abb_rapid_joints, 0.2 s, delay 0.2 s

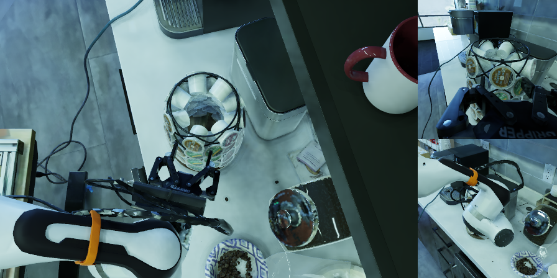R joints -6 11 -3 -122 81 104 47, 594 148 243, 22 93 -28, 97 -23 0, 73. Camera 628 -86 1157, 0 27 -96, 100 0 0
MoveAbsJ [-6.0,11.2,-2.9,-121.8,81.0,104.3,46.9], vmax, fine, tool0;
g_MoveTo 73.0;

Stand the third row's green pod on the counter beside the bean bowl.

MoveAbsJ [-6.9,11.0,-3.7,-121.9,80.1,102.8,46.8], vmax, fine, tool0;
g_MoveTo 73.3;
